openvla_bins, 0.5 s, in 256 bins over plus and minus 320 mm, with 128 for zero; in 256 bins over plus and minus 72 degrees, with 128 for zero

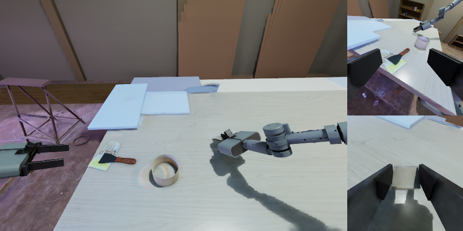R 233 121 717, -31 4 95, 87 -39 30, 47. L -424 150 535, 88 3 48, 44 36 -82, 88. Base. Camera 578, -2 -80 -61

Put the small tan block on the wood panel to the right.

124 164 85 118 104 117 7 128 128 128 128 128 128 254 128 128 128
